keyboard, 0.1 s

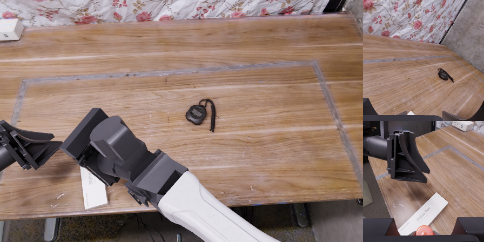R -186 582 209, -75 56 36, 47 5 88, 24. L -321 617 282, 67 16 72, 71 -43 -56, 56. Camera 760, 0 88 48, 100 0 0

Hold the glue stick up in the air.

R> a6 f3 s2 x11 L> a6 r2 s2 k1 q1 x1
